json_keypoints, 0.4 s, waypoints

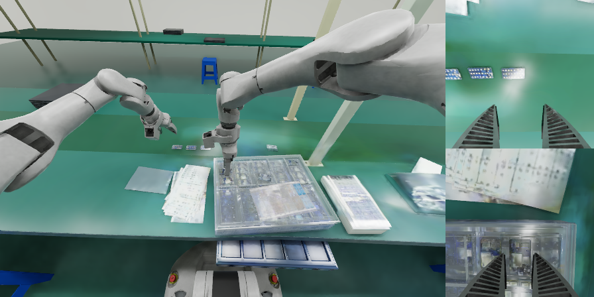R 494 -2 88, -6 -1 -100, 100 7 -6, 42. L 701 306 140, 53 0 -85, 0 100 0, 71. Base. Camera 51 25 651, 72 -1 -69, 0 -100 2
{"right": {"points": [501.5, -0.9, 208.2, 463.1, -4.4, 90.4, 525.0, 0.1, 86.5]}, "left": {"points": [636.7, 305.9, 241.6, 700.6, 350.9, 139.9, 700.4, 260.3, 140.1]}, "base": [0.0, 0.0, 0.000]}

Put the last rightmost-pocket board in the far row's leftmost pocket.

{"right": {"points": [477.2, -2.1, 208.1, 435.6, -6.0, 91.3, 498.4, -1.0, 85.8]}, "left": {"points": [636.7, 305.8, 241.7, 700.7, 351.1, 140.1, 700.5, 260.1, 140.1]}}
